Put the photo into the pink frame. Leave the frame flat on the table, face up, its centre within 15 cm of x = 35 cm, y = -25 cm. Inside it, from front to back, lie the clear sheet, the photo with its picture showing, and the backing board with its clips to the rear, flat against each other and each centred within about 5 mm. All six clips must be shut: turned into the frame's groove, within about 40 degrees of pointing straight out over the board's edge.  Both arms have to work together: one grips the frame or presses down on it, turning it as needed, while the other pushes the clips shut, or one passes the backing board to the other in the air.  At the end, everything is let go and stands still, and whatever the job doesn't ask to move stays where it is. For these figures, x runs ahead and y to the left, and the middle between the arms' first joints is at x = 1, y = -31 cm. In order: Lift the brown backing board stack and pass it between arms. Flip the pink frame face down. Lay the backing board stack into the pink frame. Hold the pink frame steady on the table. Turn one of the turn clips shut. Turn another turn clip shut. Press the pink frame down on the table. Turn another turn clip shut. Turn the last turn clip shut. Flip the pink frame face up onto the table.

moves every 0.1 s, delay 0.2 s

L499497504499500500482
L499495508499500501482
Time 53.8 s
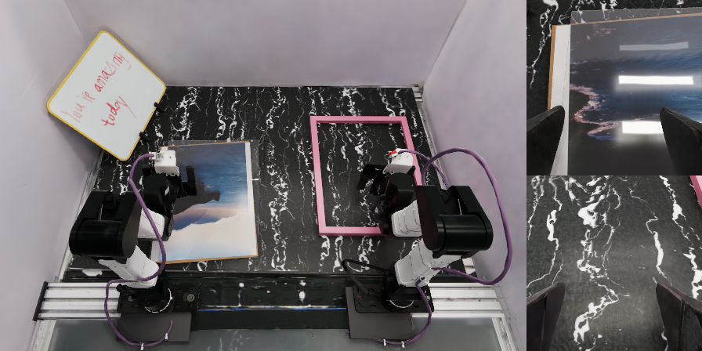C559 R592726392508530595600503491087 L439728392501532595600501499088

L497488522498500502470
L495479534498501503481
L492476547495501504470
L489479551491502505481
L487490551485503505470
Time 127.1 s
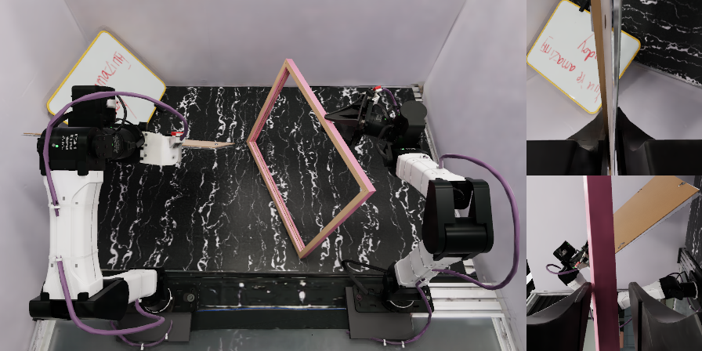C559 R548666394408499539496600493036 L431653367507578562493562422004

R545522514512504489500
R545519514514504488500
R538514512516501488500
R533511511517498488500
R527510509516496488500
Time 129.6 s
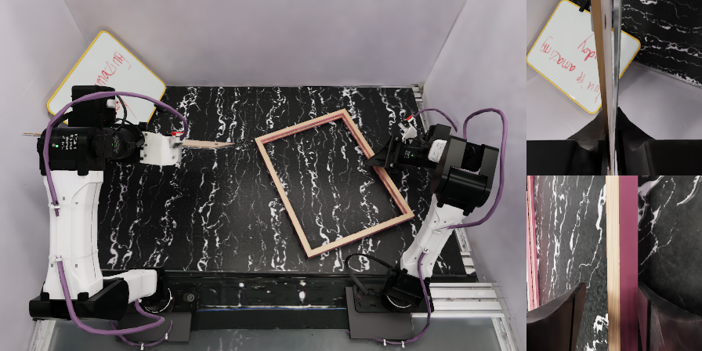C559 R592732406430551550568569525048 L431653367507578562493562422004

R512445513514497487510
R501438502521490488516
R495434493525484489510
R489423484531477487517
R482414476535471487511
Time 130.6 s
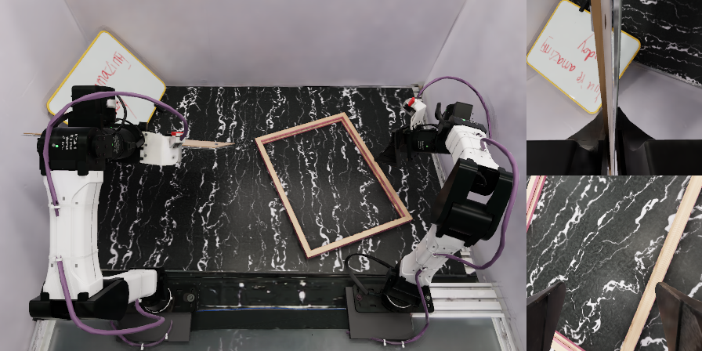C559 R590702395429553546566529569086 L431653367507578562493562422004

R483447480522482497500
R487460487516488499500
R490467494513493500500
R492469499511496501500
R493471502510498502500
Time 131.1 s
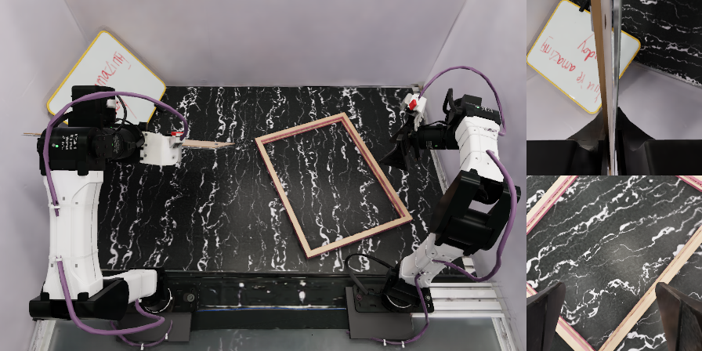C559 R586689387422551537547509588086 L431653367507578562493562422004

R494471503510499502500
R495471504510499502500
R495473504510499501500
R496480502507500501500
R498491501503500501500
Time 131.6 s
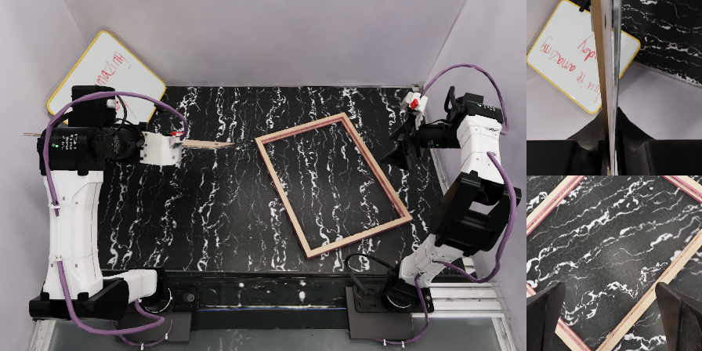C559 R586685387421549538546506589086 L431653367507578562493562422004

hold
R501505502
R501505501
R501505501
R502505501
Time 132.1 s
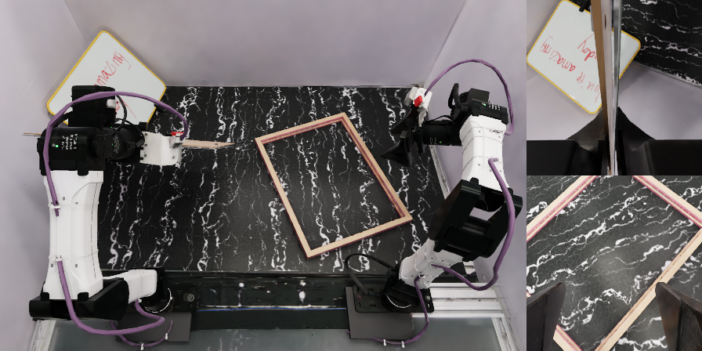C559 R585680387421546540545501589086 L431653367507578562493562422004

R501505501
R501505501
R501503501
R501502501
R501502500
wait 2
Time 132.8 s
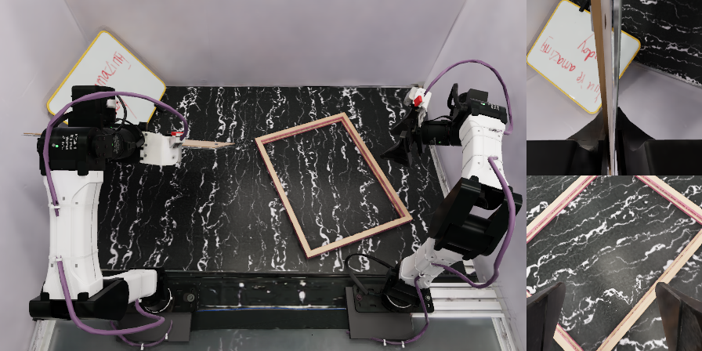C559 R585681388420546540546502589086 L431653367507578562493562422004

L505500501
L511499502
L525499504501501500496
L534498506501501499496
L528498507
L528497510502497499496
L528496513503496499496
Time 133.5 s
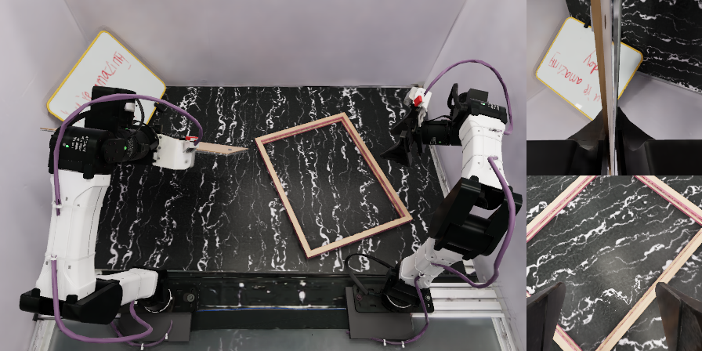C559 R585681388420546540546502589086 L442653367514579560485561422004

L535494515504497499496
L540493516505499497496
L541493517506500497496
L540493517507500497496
L540494517508502496496
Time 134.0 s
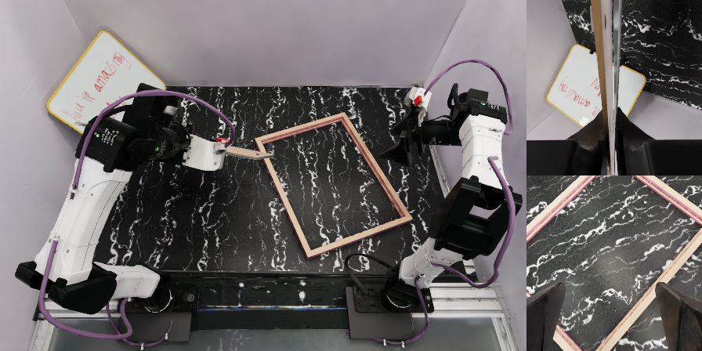C559 R585681388420546540546502589086 L458654369518580558481561423004

L541494518508504495496
L541494518509505495496
L544497519509507495496
L546500519509509495496
L543503518508509495496
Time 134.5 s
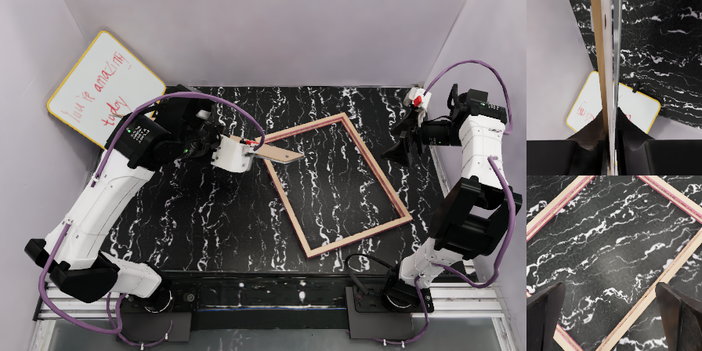C559 R585682388421546540546502589086 L475654371529576559474565429004

L544506518507512495496
L548506517508515495496
L542504516508513495496
L545504516509516494496
L548505516509518493496
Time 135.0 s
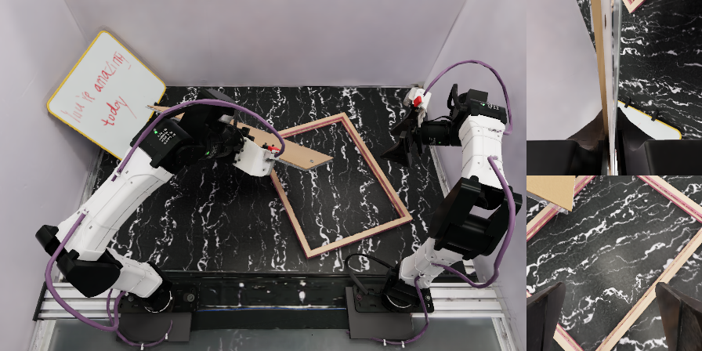C559 R585682388421546540546502589086 L489657374540571557467570436004

L538502514508514494496
L541504513509516494496
L544505513510518493496
L547509513510521492496
L551510513510522491496
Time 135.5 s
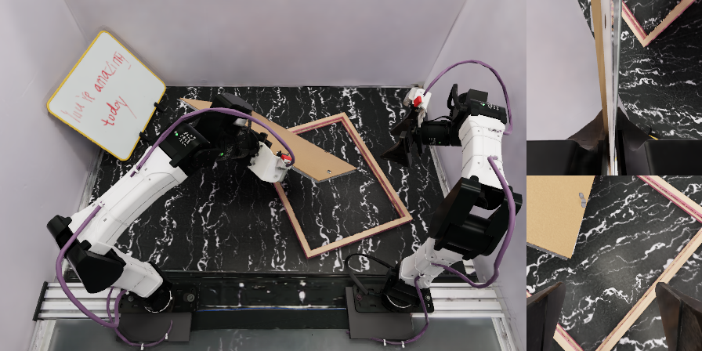C559 R585682388421546540546502589086 L501662377553567552460574446004

L551511513511523490496
L549510512511522490496
L546510512511521489496
L544509512511520489496
L540510511510518489496
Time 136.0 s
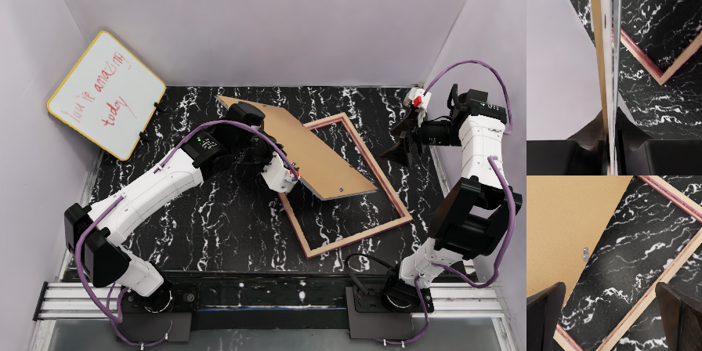C559 R585682388421546540546502589086 L515672379567563540452578459004

L537511511510517490496
L532511510509514490496
L529511510508512491496
L526510509507509491496
L523510508507507492496
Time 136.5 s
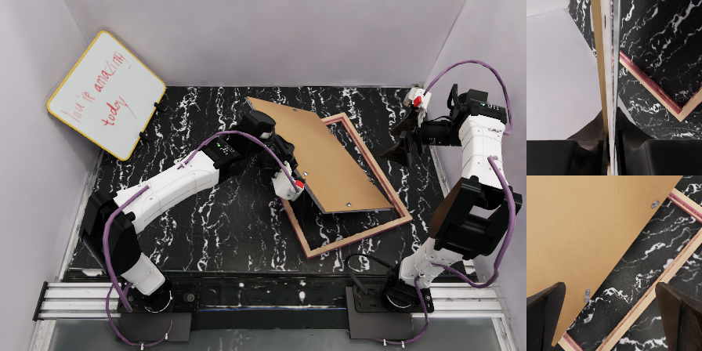C559 R585682388421546540546502589086 L526682381576558530450581471004

L520508508506506492496
L517507507506505493496
L515501505505504493496
L514500504505504493496
L513500503505503494496
